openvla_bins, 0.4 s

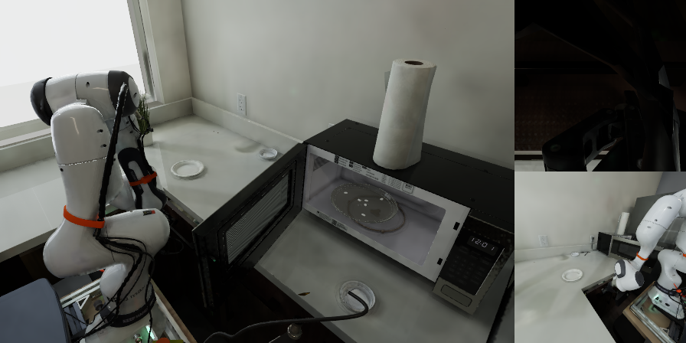R -340 207 1236, 43 46 78, -70 -38 61, 0. Camera 751, 0 -85 -53

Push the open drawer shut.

136 124 135 128 128 128 1
